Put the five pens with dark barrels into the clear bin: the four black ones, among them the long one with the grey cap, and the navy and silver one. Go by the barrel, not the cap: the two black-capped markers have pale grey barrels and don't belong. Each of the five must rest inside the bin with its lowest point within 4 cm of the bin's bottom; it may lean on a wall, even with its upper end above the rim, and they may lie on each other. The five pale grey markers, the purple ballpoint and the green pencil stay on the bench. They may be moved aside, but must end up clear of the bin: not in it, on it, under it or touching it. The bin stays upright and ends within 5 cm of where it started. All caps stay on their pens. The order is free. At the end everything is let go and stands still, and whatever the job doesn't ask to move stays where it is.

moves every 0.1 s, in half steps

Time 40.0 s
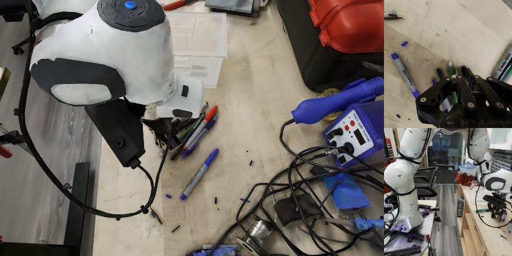C563 R481637309500600500439500579015e395493297

R503500505
R499498506
R497496504
R496496501
R496496499
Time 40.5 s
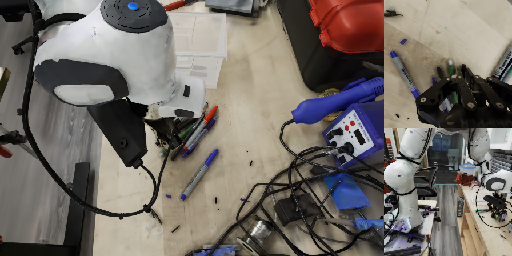C563 R481637310500600501439499579015e395493297

R496496499
R496496499
R496496499
R496496499
R496496499
R496496499498500500485
R496496499498500500485
R496494499498500500488
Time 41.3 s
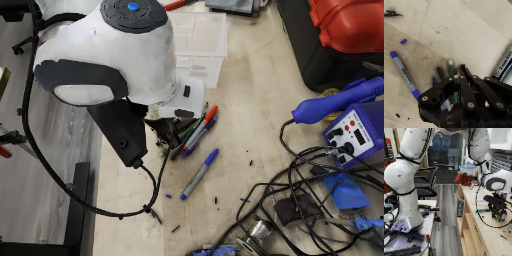C563 R481637310500600501439499579008e395493297

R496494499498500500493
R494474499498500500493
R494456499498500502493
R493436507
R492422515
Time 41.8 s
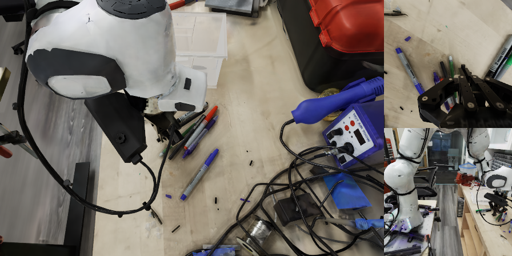C563 R482631311501600502439500579007e392491296

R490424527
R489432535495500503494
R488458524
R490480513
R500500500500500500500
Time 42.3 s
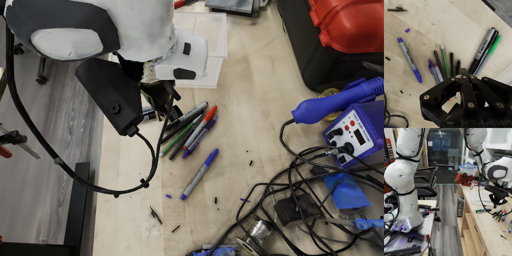C563 R482621317502600502438499578000e387486297

R500500500
hold
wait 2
R498520486498496500514
R494540473498494502514
R494554463496492501511
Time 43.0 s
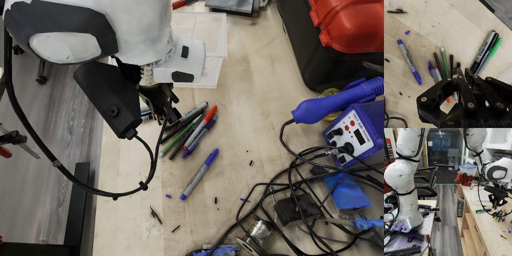C563 R481622315501600502437499578013e387486297

R498562461496492501500
R503562466496492501500
R508556477496492499500
R511550483496494499500
R512542490
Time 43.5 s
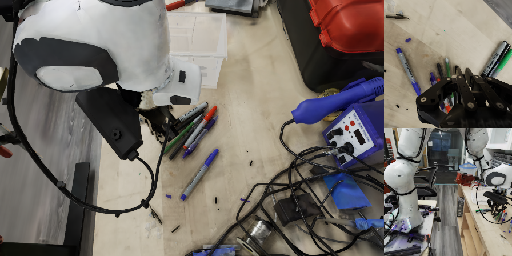C563 R479630311499600501435499576014e390489296

R511532492
R513530494
R515530494
R515530494
R515530494
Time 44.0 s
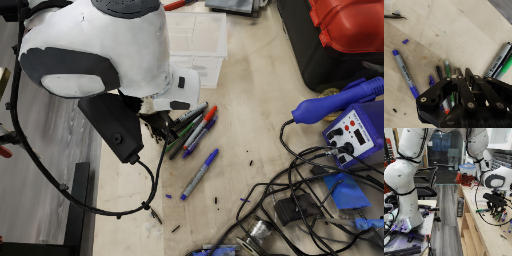C563 R479633310499600501435499576014e392490296

R515530494
R515526494
R517522496
R517518496
R517516496
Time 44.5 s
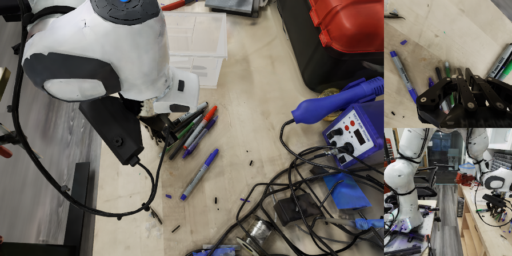C563 R478635310499600500434499576014e393491297

R517514496
R517514496
R515514496
R512512498
R509510497
R504506499
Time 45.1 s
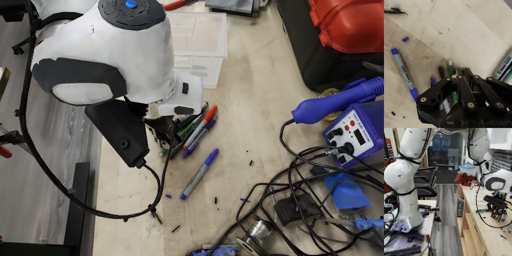C563 R480637310500600499434500575014e395493297

hold
R500494502
R498494502
R496496501
R496496501
R496496499
R496496499
R496496499
R496496499
R496496499502500500486
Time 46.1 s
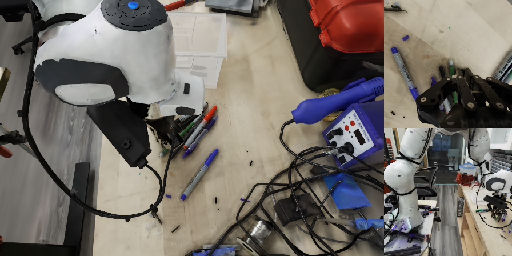C563 R481638310500600500434500575013e395493297

R496496499502500500486
R496496499500500500489
R496496499500500500492
R494496501500500500492
R494498501500500500492
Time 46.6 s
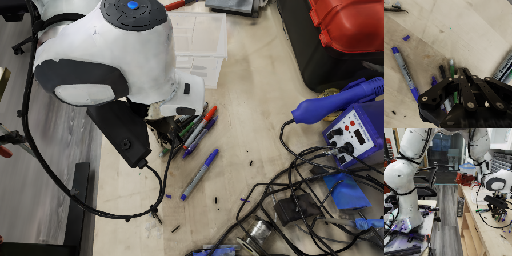C563 R481637310500600500434500575008e395493296

R494498501
R496500499
hold
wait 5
R502480500
R502458500
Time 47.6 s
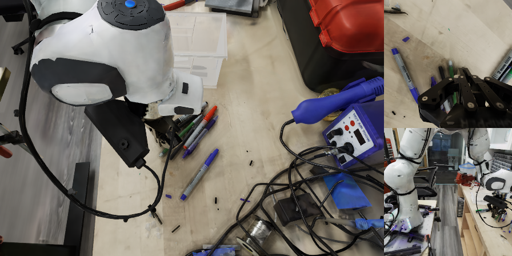C563 R480637310500600500434500575008e395493296

R501436508
R496420516
R490422527
R488428537
R487454530
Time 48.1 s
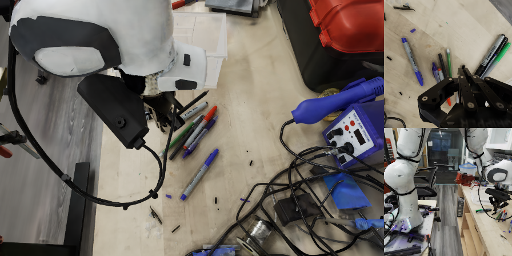C563 R482623314502600501433501574008e389487296

R487476518497504506492
R489494504497504506492
R490502497497504506492
R493504495497504504492
R495502495497504504492
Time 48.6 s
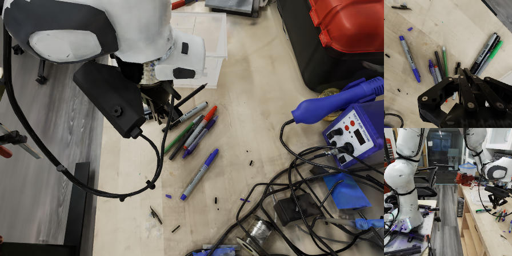C563 R481621316501600501432500574008e387486297

R496502497
hold
hold
hold
R504498501
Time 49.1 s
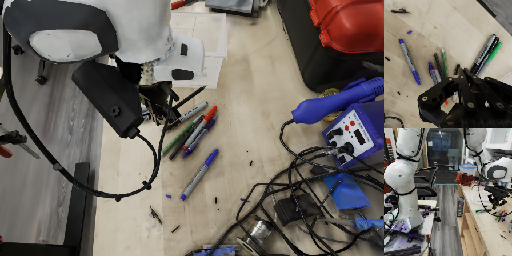C563 R480621315500600500434500575008e387486297

R504498501
R504498501
R504500501
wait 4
R501478504500506500492
R499456508500512500492
R497414520500522502492
R492380527500528502492
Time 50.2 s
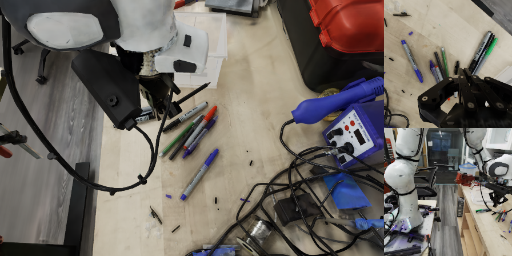C563 R481615316499600500439500579008e385484297

R484364554500538500492
R476366577500544500492
R465404610500550502492
R460442631500554502492
R460478646498556502492
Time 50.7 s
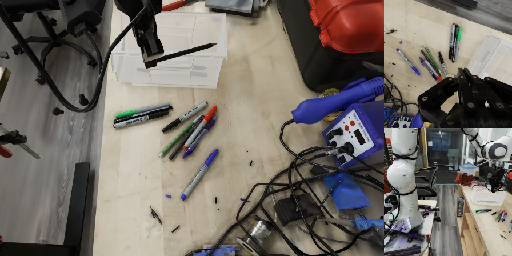C563 R478595331498600500462499593008e375479298

R463498652497554504492
R467512649499554504492
R474520644499554504492
R485544611498542510492
R491564584500530514492
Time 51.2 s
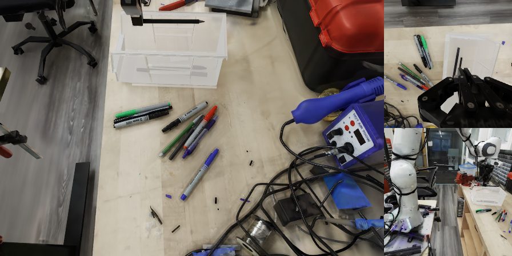C563 R469595360496600499497501600008e376481307

R502586551501516520492
R507600531503510523492
R509604520504506525492
R509604518506504525492
R508588515507502523492
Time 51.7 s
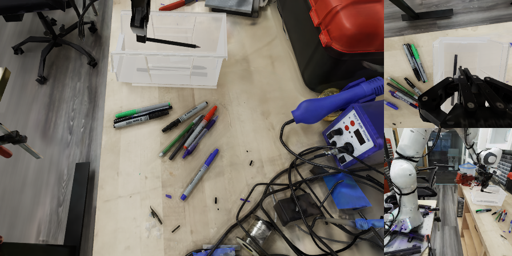C563 R468610363485599497503504600008e385490313

R507574517507500519492
R507560519509498518492
R505552521510498516492
R503536519510498512492
R504522517509498507492
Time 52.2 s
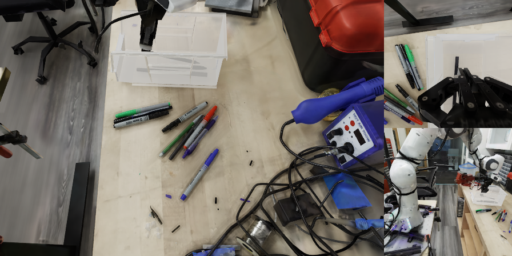C563 R469622363476597497503504600008e392498315

R502512516509498505492
R500506516509498505492
R498506514509498505492
R496508514509498505492
R498508510508500503492
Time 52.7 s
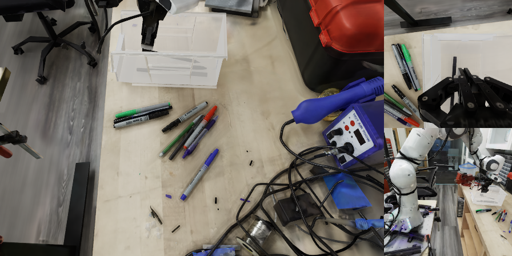C563 R469622365475597499503502600008e393499315

R499508506
R501504504
hold
hold
hold
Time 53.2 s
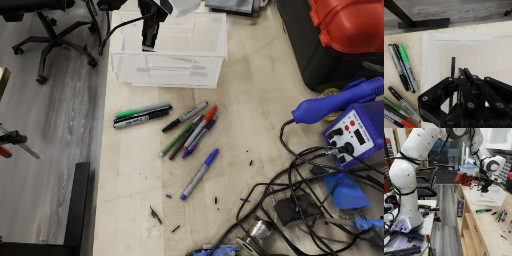C563 R469623365474597501503500600008e394499315

hold
hold
hold
R500498498500500500517
R500498498500500500517
R500476498499496494516
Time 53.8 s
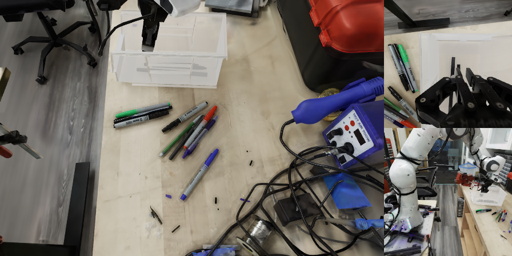C563 R469623365474597501503500600017e394499315

R500454498500492490508
R500412498501486480500
R497378495500480472500
R494364473499470465500
R489362452498462463500
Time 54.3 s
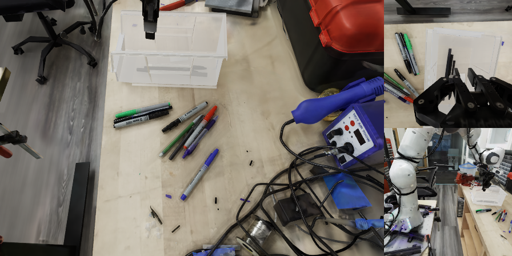C563 R473607367487599501492498600025e387492312

R489402424498450471500
R490442403499442482500
R499484385500436490500
R509508376499434492500
R515524373499432492500
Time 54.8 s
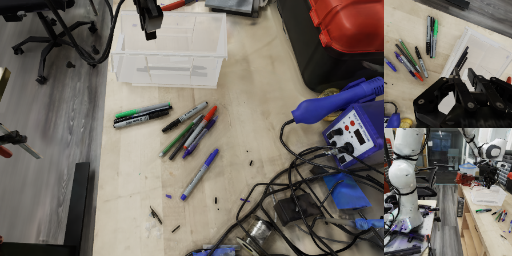C563 R475598351496600501457498590025e379482304

R515530377499432492500
R515544373499438494500
R516556367499446494500
R519572365497454493500
R522586368497460495500
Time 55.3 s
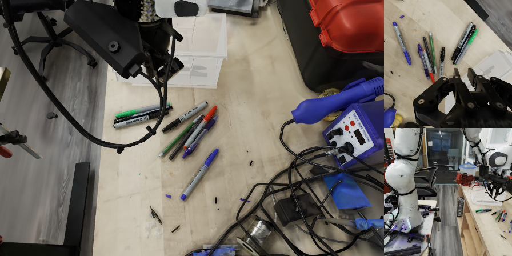C563 R480607327498600501429498570025e382483298

R522588384497464495500
R521584400499468496500
R517566428499476496500
R514548448498480498500
R508524473498486498500
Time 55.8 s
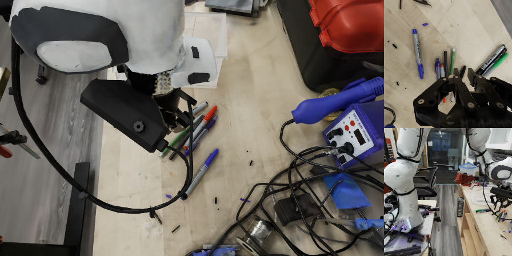C563 R484621311499600501419499559025e389487294

R505508491498492498500
R504500499499494496500
R506498501
R504498501
hold
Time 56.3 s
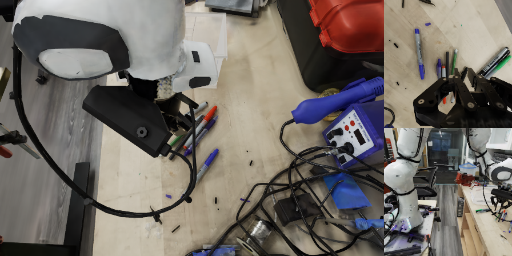C563 R484622309499600501418499557025e389487293

hold
hold
hold
R496500497
R496500497
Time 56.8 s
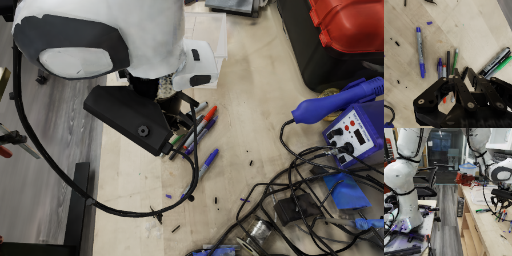C563 R485622309500600500417500556025e389487293

R496500499
hold
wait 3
R505512483500502500488
R511530467500502500488
R517544456500502500491
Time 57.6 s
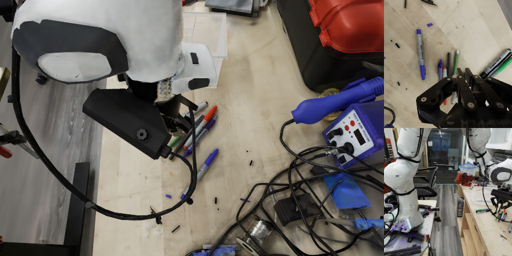C563 R484623308501600500417500556013e390488293

R521552453
R523554457
R520540473
R521536485
R521532493
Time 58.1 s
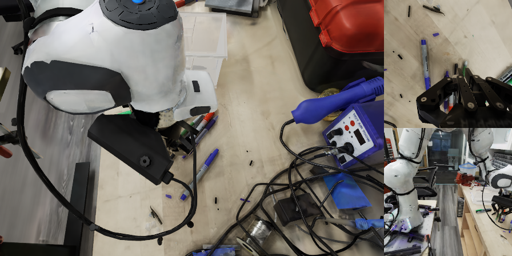C563 R485630302501600500418501557013e393491292

R519530495
R519526495
R519526495
R519528495
R519526495
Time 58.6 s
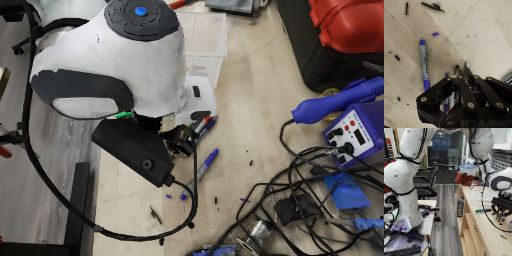C563 R485633302501600500418501557013e395492292

R517526495
R517526495
R517522495
R517516495
R517512495
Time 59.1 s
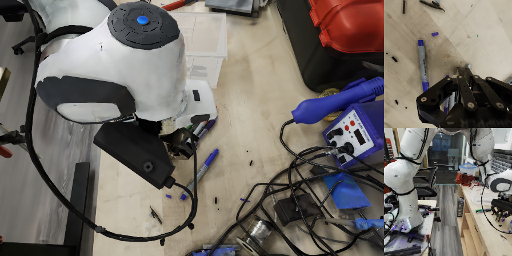C563 R485635302501600500418501557013e396494292

R517510495
R517510495
R517510495
R515510494
R509510497
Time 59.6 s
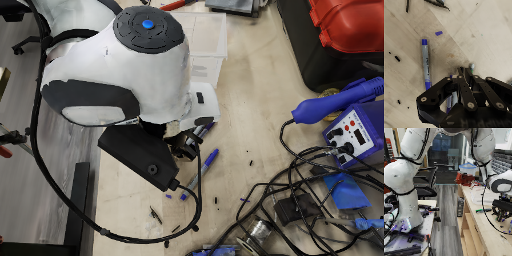C563 R487636301501600500417501556013e397495292

R504506501
hold
R497498504
R495496503
R495496503
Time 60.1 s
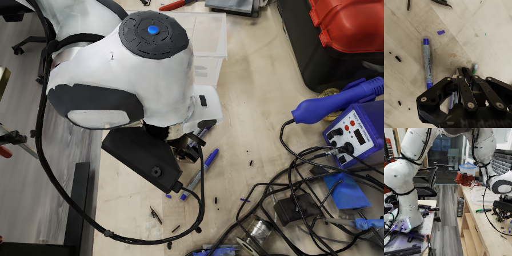C563 R488637301501600500417501556013e398496291

R493496503
R493496503
R493496503
R496496501
R496496501
R496496501
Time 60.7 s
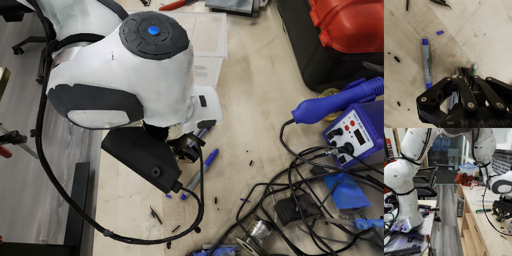C563 R488637301500600500418500557013e398496292

R498496502
R498494502
R498496500
R498496500
hold
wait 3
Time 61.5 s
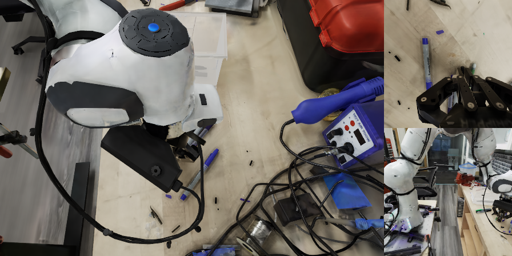C563 R488637301500600500417500556013e398496292

R498502500500500502487
R498502500500500502487
R498500500500500500490
R500500500500500500493
R500500500500500500493
R500500500500500500493
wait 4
R500480500
R500460500
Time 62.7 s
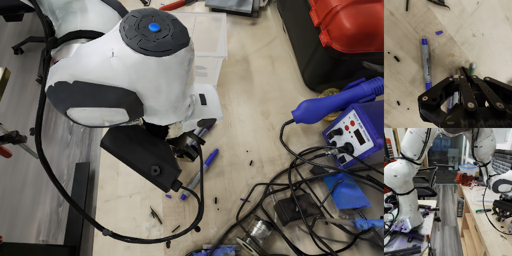C563 R488636301500600500417500556007e397495292

R499436508
R500420516
R496420528
R494428538
R492454529
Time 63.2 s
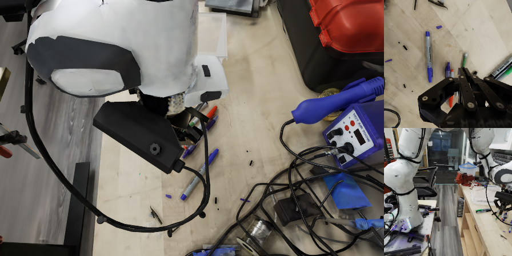C563 R488623305500600501416500555007e392490292

R491478517
R493496503
R496504497
R499506496
R501502496
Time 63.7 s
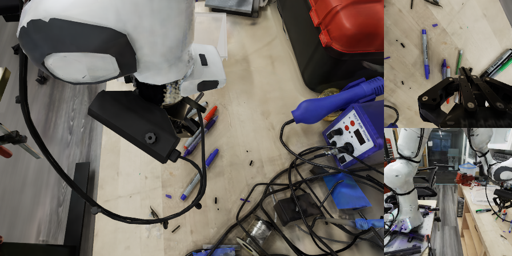C563 R487621307499600501417499556007e390488293

R505502497
R505500497
R505500497
R505500497
R504500499
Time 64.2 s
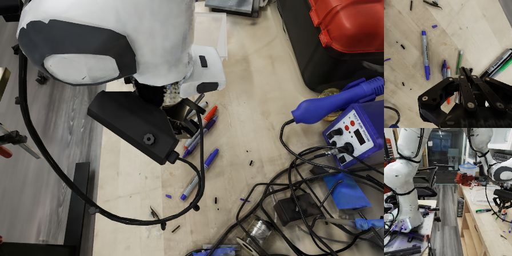C563 R487621306499600501418499557007e390488293

R504500501
R504500501
R504500501
R504500501
hold
hold
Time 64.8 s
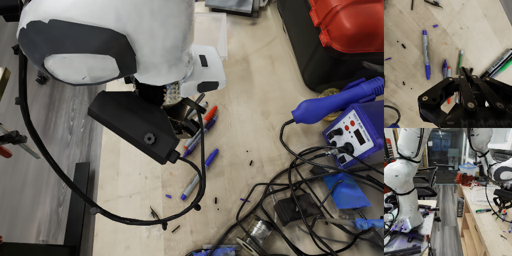C563 R487621306500600500417500556007e390488292

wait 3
R499478506500508500493
R498456510500516500493
R495416521498526502493
R490382529497536504493
R477366555497546506493
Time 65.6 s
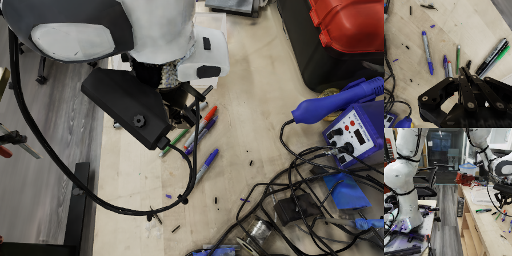C563 R488611309501600500427501568007e386485293

R470364574497554506493
R460398601497558508493
R456432619497560508493
R453468634497560508493
R454490643497558508493
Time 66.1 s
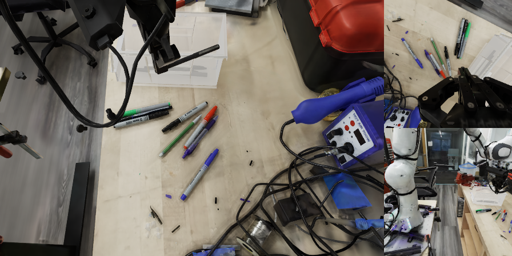C563 R482595331500600501457500590007e378480297

R456500645497558510493
R457502647497558510493
R464510640497558510493
R470518633497558508493
R478540602498544516493
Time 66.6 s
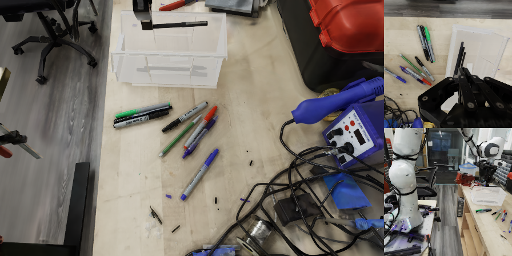C563 R474594356499600501490499599007e377481305

R485558575497530522493
R495578544498516528493
R502592527499508530493
R503596519501504531493
R502598514501502531493
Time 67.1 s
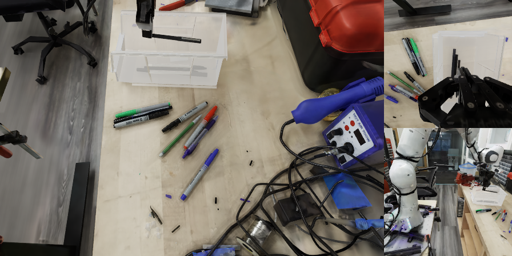C563 R472609363487599499503501600007e386490311

R502582514502500529493
R502568516504498525493
R499554518505496523493
R497544518505496521493
R498528516505496517493
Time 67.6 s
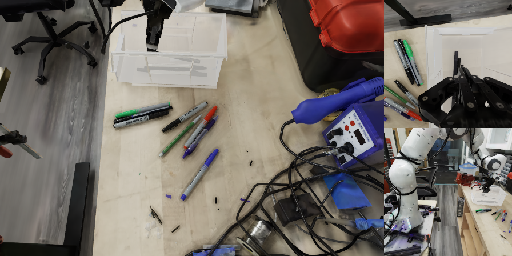C563 R472621363477597499504502600007e394499314

R496516516506496513493
R494506513504496511493
R492500513505496509493
R490500513505496509493
R490500513505496509493
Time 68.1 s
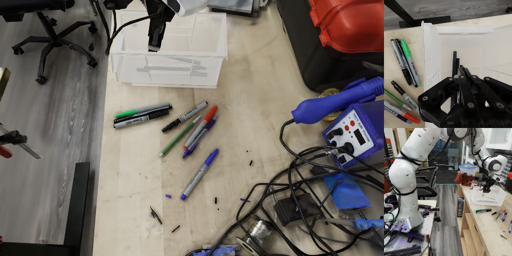C563 R473622364474597500504501600007e396501314

R493502509503496509493
R497504506
R499504504
R502504500
hold
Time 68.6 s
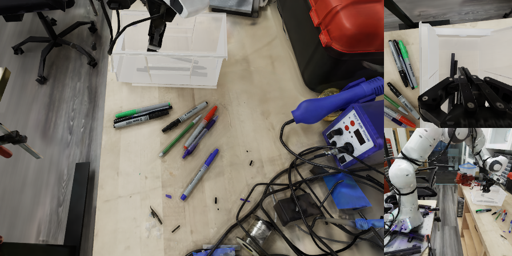C563 R472623366471596501502500600007e397503315

hold
hold
hold
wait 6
R498496500500500498518
R498496500500500498518
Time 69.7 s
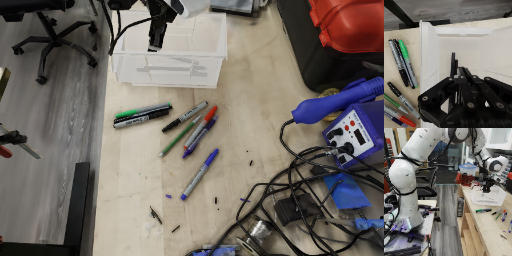C563 R472623365471596500502500600012e397503315

R498472500499500494517
R498448500500498490508
R498406500501498482500
R495374495500496476500
R492348487499494467500
